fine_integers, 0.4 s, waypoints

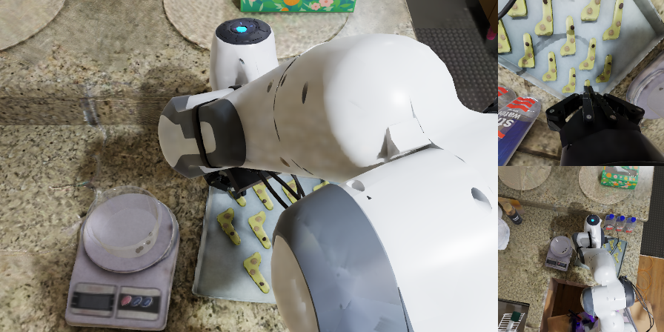R 588 -19 29, 0 0 -100, -15 99 0, 6. Camera 90 180 812, 55 -24 -80, -37 -93 2
58763,-1947,2902,2309,-31287,41,578

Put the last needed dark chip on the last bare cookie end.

58896,-1906,2391,2311,-31292,23,48
